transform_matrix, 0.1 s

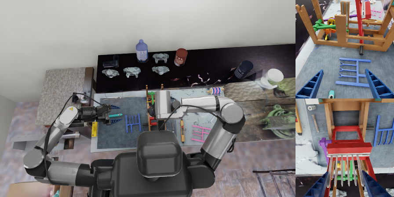R 325 -66 207, 22 -1 -98, -1 100 -1, 59. L 344 178 151, 15 -86 -50, -99 -17 0, 72. Camera 21 -1 1133, 39 -1 -92, -6 -100 -2
right matrix: -0.976 -0.006 0.218 0.325 -0.007 1.000 -0.006 -0.066 -0.218 -0.007 -0.976 0.207; gripper: 0.059
left matrix: 0.088 -0.985 0.147 0.344 -0.488 -0.171 -0.856 0.178 0.869 0.003 -0.495 0.151; gripper: 0.072

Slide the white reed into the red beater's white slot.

right matrix: -0.975 -0.009 0.221 0.325 -0.010 1.000 -0.003 -0.058 -0.221 -0.005 -0.975 0.207; gripper: 0.018
left matrix: 0.087 -0.985 0.148 0.344 -0.488 -0.172 -0.856 0.178 0.869 0.003 -0.495 0.151; gripper: 0.073
